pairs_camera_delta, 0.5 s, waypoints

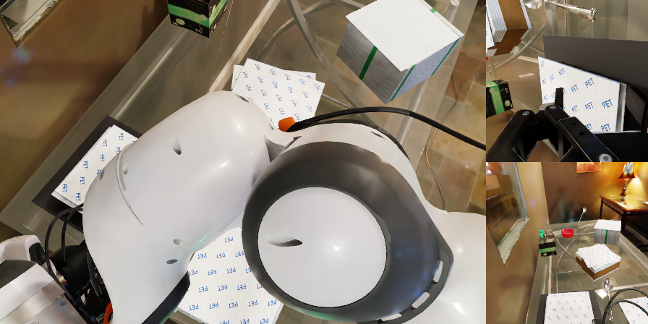R -215 123 747, 38 -34 86, -36 80 47, 65. Camera 801, 6 -45 -89

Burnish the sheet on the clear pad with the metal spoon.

position x=+1 y=-1 z=-1 rotation rx=-0.7 ry=+0.3 rz=-0.2 grip=+7
